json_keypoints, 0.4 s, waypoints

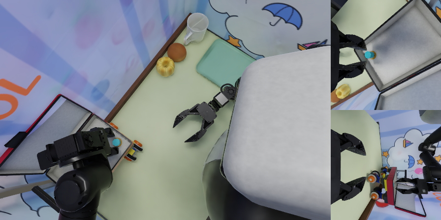R 189 2 99, 28 95 -17, 96 -28 0, 69. L 365 166 188, -4 -13 -99, 82 -57 5, 34. Camera 200 85 871, 12 -17 -98, -82 -58 0
{"right": {"points": [155.3, -111.3, 118.8, 145.8, 14.9, 99.0, 231.5, -10.3, 98.7]}, "left": {"points": [369.4, 181.9, 307.0, 387.4, 150.5, 189.4, 342.9, 181.6, 186.8]}}

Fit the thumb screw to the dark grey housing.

{"right": {"points": [155.4, -111.4, 118.7, 145.3, 14.9, 98.9, 232.1, -10.6, 98.7]}, "left": {"points": [365.5, 168.2, 307.6, 382.8, 146.4, 187.8, 348.2, 188.1, 187.5]}}
